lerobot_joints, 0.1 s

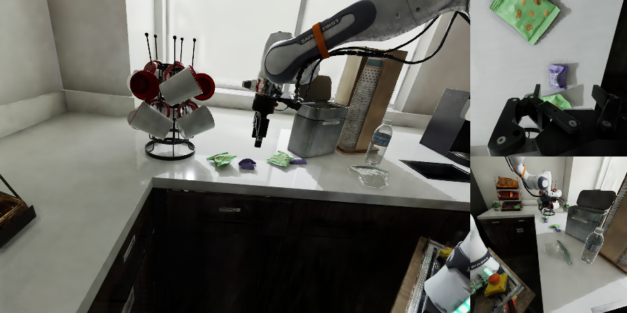R joints 3 16 -1 -109 3 129 -47, 630 38 102, 4 5 -100, -73 68 0, 89. Camera 164 656 389, 61 -68 -41, -70 -70 11
{"j1.pos": 3.5, "j2.pos": 16.4, "j3.pos": -0.9, "j4.pos": -109.0, "j5.pos": 3.2, "j6.pos": 129.2, "j7.pos": -46.7, "grip.pos": 100}

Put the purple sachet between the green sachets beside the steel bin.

{"j1.pos": 3.0, "j2.pos": 20.3, "j3.pos": -0.4, "j4.pos": -107.0, "j5.pos": 4.6, "j6.pos": 131.6, "j7.pos": -48.8, "grip.pos": 100}
